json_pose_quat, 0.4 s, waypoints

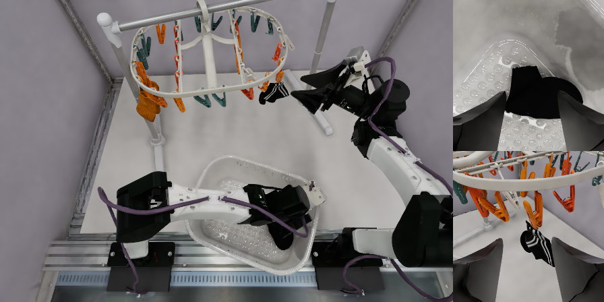R 369 -163 343, 52 84 16, 85 -52 -2, 53. L 101 -133 68, 23 -54 -81, -91 -41 2, 59. Camera -113 10 856, 49 4 -87, 0 -100 -4
{"right": {"position": [0.369, -0.163, 0.343], "rotation": [0.377, -0.571, -0.310, -0.660], "gripper": 0.053}, "left": {"position": [0.101, -0.133, 0.068], "rotation": [0.176, 0.801, -0.512, 0.255], "gripper": 0.059}}

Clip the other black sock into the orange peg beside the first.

{"right": {"rotation": [0.377, -0.571, -0.311, -0.660], "gripper": 0.052}, "left": {"position": [0.104, -0.131, 0.067], "rotation": [0.168, 0.801, -0.513, 0.259], "gripper": 0.060}}
